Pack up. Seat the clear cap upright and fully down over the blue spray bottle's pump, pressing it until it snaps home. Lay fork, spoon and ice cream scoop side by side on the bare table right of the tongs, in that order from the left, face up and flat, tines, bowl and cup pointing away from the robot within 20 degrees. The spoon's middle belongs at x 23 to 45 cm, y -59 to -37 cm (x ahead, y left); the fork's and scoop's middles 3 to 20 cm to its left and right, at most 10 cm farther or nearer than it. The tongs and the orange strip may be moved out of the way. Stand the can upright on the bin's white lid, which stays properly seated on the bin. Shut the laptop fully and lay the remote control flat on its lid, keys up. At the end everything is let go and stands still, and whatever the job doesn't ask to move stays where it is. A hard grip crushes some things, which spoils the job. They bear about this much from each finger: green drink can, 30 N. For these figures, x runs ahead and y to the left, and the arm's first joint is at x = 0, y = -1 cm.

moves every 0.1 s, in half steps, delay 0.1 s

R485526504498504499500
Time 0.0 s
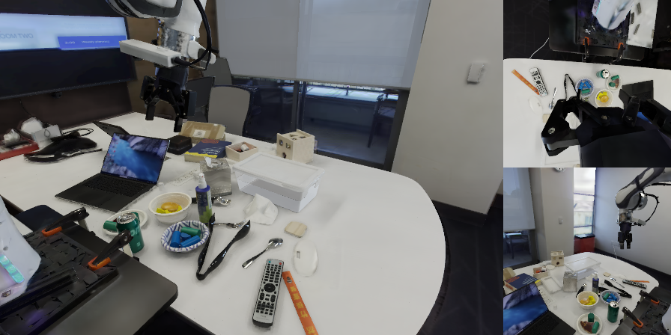C526 R440555413472595488415481548088e374444350

R470550509497508497500
R444592519494516493500
R423622528492522492500
R408640532491526492500
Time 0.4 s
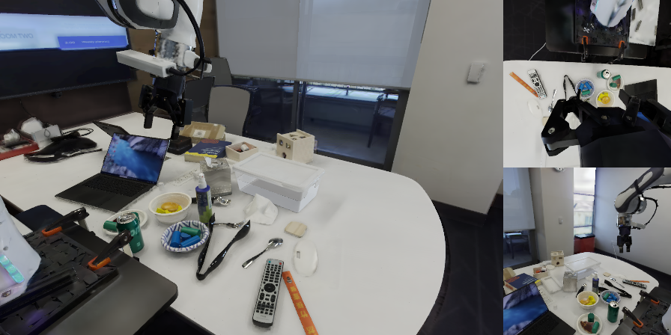C526 R436562414473595487416483551088e375444351

R403648532491530490500
R404648531491530490500
R407646530491530490500
R409646530491530490500
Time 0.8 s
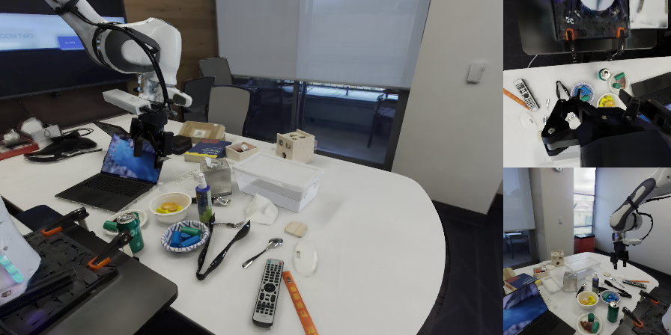C526 R422584418475596485422489562088e377445358

R410646531491532490500
R416638529491530490500
R423632528491528490500
R440604522492522492500
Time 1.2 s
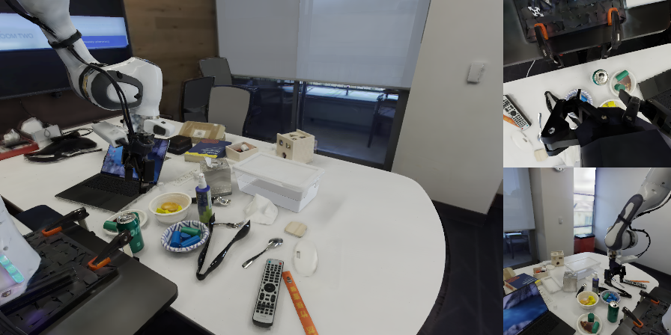C526 R409605422478596485431496572088e381448372

R457580519494518493500
R477546514497512497500
R492522514499510497500
R498506514501508498500
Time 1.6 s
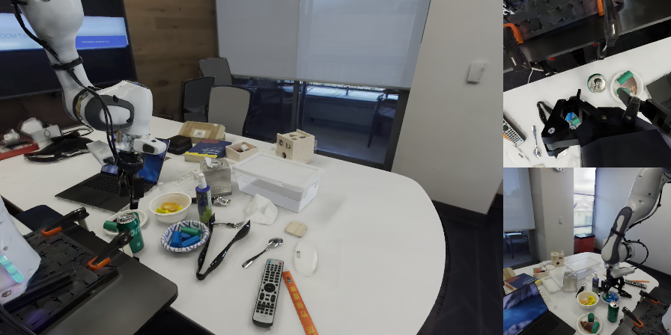C526 R402617423480596482435500576088e384453384

R501500513503506499500
R500498511
R498498510
R499498508
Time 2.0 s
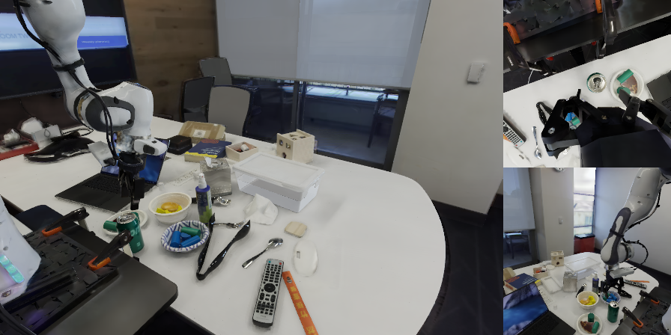C526 R402617424479596483437500578088e385453385

R498500506
hold
hold
hold
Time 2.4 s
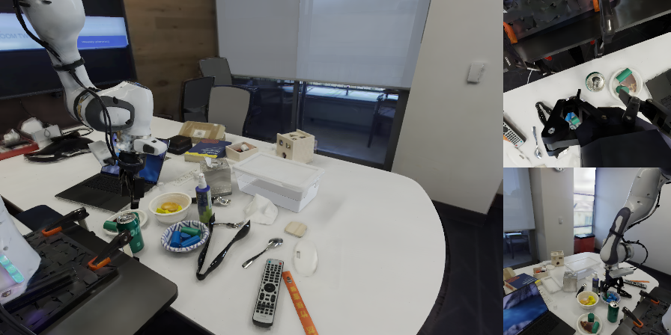C526 R402617425479597484438500578088e385453385

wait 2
R499524497
R497548492
R492566488
R490574483
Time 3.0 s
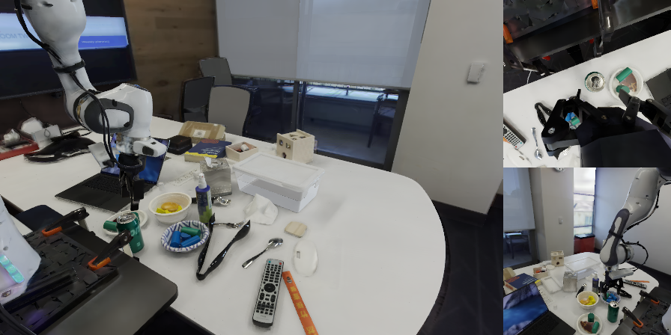C526 R401620425480597485439500579088e386456388

R491576481
R494572482
R496566485
R497560488
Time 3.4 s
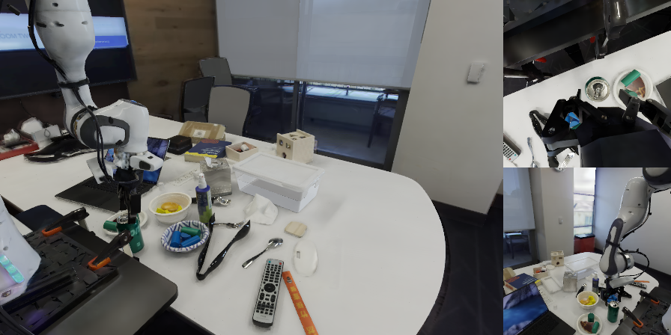C526 R399629422481597484440501580088e389461396

R501542494
R503526497
R506512501
R508504501
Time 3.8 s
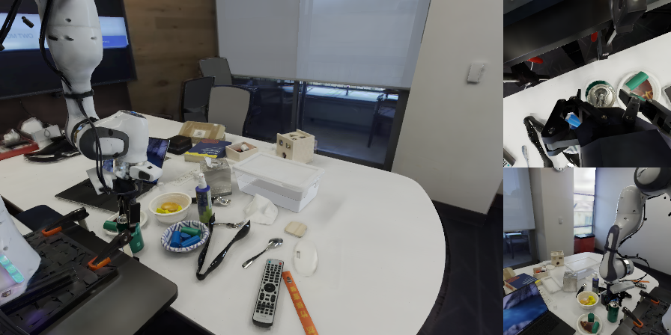C526 R398635421480597483439502580088e392465400

R508500501
R507500499
R503500497
hold
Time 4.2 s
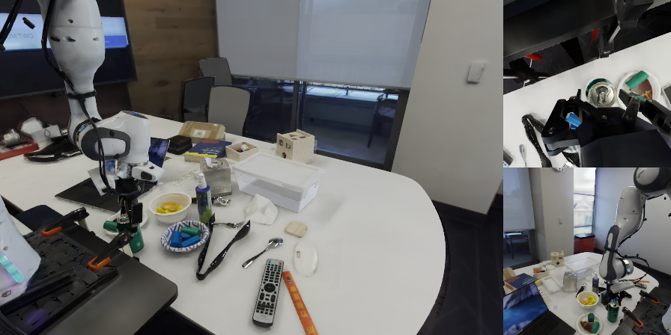C526 R399635421480597484438500578088e393466400

hold
R496502498
hold
hold
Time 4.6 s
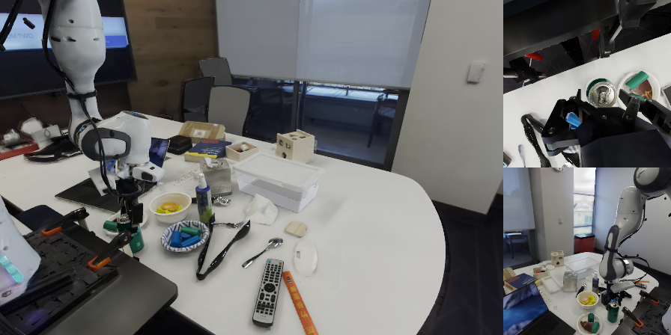C526 R399636421480597484437500578088e393466400

hold
hold
hold
R500498500498500499476
R500498500498500499476
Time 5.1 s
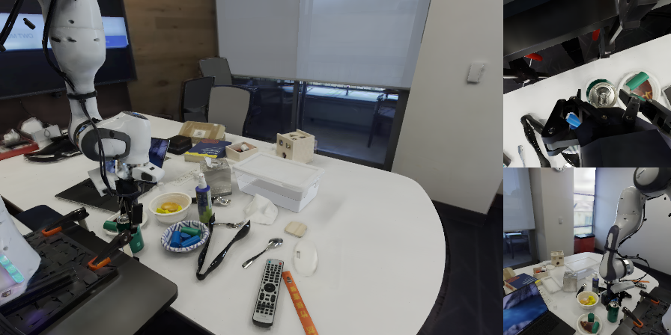C526 R399636421479597484438500578085e393466400

R500498500498500499479
R500498500498500499489
hold
hold
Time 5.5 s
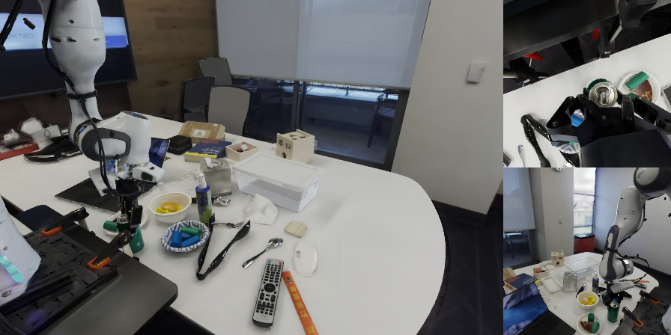C526 R399636421479597484438500578065e393466400

hold
hold
hold
hold
hold
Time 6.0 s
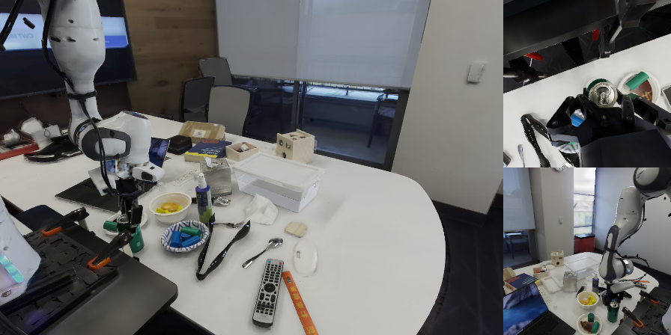C526 R399636421480597484437500578065e393466401

hold
R504468502
R507438505
R511396509
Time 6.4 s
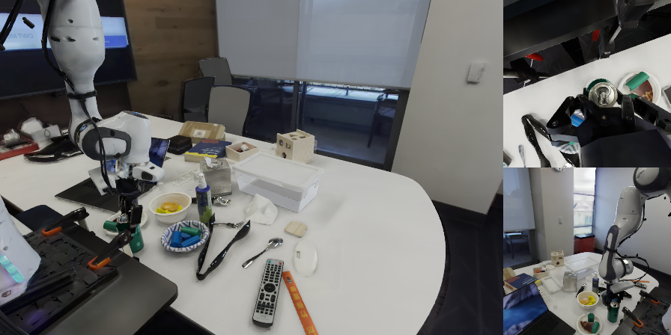C526 R399635421479596483438501578065e392465399

R512362514
R509366510
R502384501
R497424492
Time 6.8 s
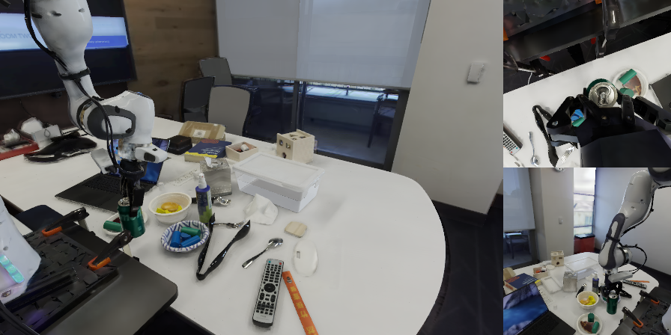C526 R401621424479596482438501578065e386456390

R496458485
R496482485
R498492488
R499494491
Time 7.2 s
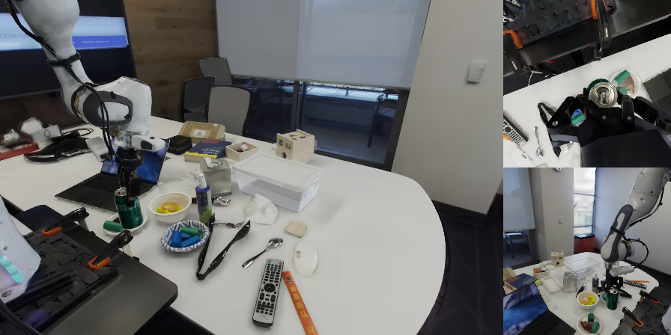C526 R401614424479596483438500578065e383452382

R501494494
R502494496
R502494496
R503494499
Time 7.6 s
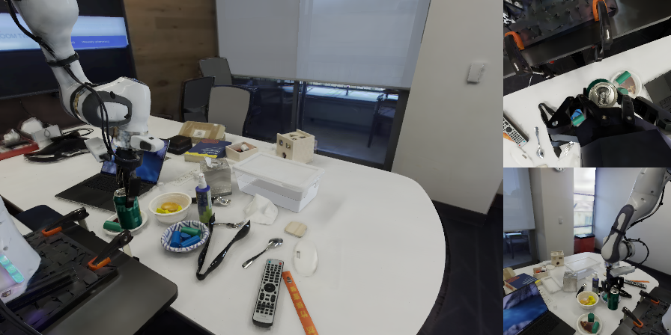C526 R401614423479596482438501578065e382451382

R502496501
hold
hold
hold
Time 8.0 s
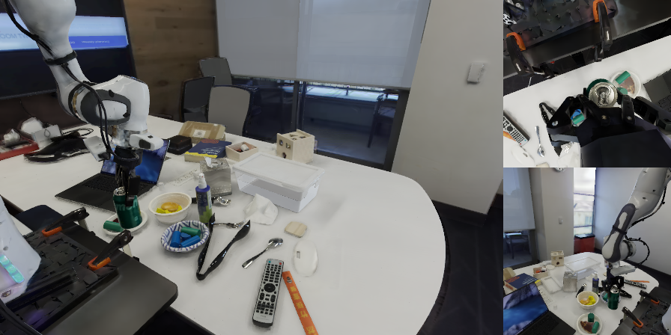C526 R401613423480596483437500578065e382451381

hold
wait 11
R510470507500514496500
R520438515501528494500
R540390534500548489500
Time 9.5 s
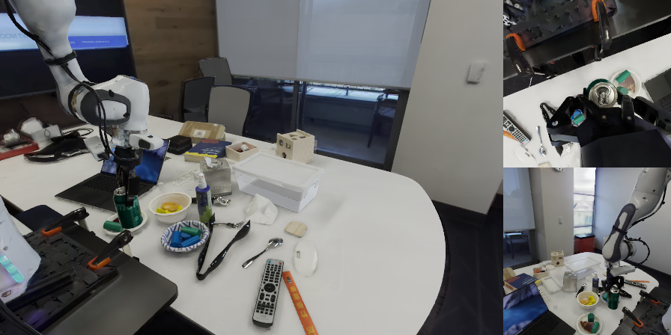C526 R402612423481597484440502580065e381450379

R553348549501564487500
R574332566504576486500
R585332576504582486500
R603356584505586489500
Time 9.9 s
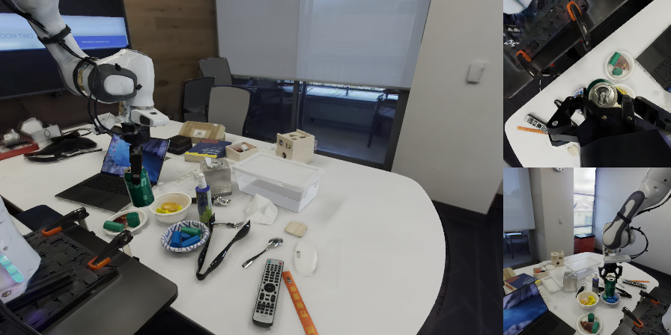C526 R413592433485599492474504596065e378447368

R615382591504586491500
R627418600502584494500
R634446610499582497500
R639474618500580500500
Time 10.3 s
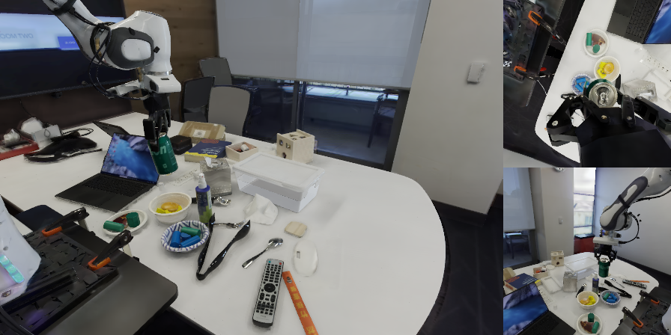C526 R428577445490599502513500599065e378446364

R642496626501576503500
R641508632502574505500
R644514636503574508500
R644512640505574509500
